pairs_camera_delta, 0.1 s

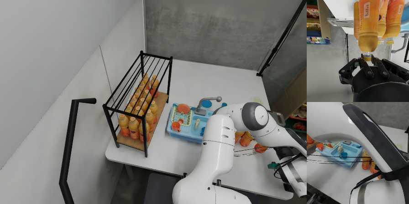R 706 191 1019, 8 -65 76, -100 -7 5, 32. Camera 1152, 0 -65 -76

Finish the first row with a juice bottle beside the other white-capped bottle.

position x=+24 y=-4 z=+32 rotation rx=-0.4 ry=+0.6 rz=+0.0 grip=-32
